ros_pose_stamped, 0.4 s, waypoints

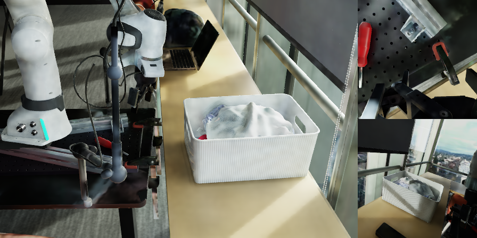R 297 98 125, -18 13 -98, 41 91 5, 88. Camera 473 -1150 742, -3 88 -47, 100 3 0
pose: {position: {x: 0.2968, y: 0.0981, z: 0.1254}, orientation: {x: -0.207, y: -0.972, z: -0.048, w: 0.101}}
gripper: {position: 0.0882}

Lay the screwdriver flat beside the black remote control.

pose: {position: {x: 0.2065, y: -0.0316, z: 0.0927}, orientation: {x: -0.289, y: -0.924, z: -0.075, w: 0.240}}
gripper: {position: 0.0881}
